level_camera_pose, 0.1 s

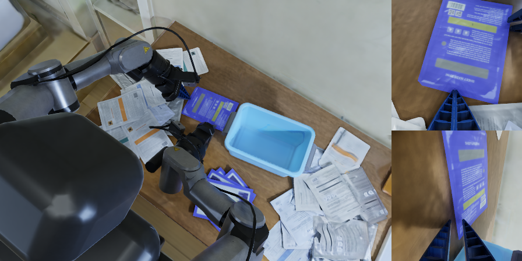R 61 1024 396, 42 63 66, 33 -78 53, 17. L -31 1029 520, 58 81 -13, -21 0 -98, 0. Camera 1041, 0 93 36, 100 0 0
R515756349542563566533422553017 L492757380558581487479500402000

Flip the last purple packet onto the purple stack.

R515757348543563565534422553018 L492758380557581487478499402000
